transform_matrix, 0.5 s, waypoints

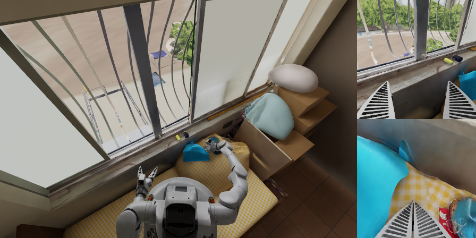R 666 -241 276, 38 37 -84, 81 -57 12, 0. L 336 258 536, 92 1 -38, 1 -100 1, 119. Camera -104 -6 1675, 64 3 -77, 4 -100 -1
right matrix: 0.435 0.814 0.384 0.666 0.734 -0.568 0.373 -0.241 0.522 0.120 -0.845 0.276; gripper: 0.000
left matrix: 0.383 0.013 0.924 0.336 0.015 -1.000 0.008 0.258 0.924 0.011 -0.383 0.536; gripper: 0.119

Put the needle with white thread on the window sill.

right matrix: 0.438 0.811 0.389 0.669 0.735 -0.572 0.364 -0.246 0.517 0.126 -0.846 0.288
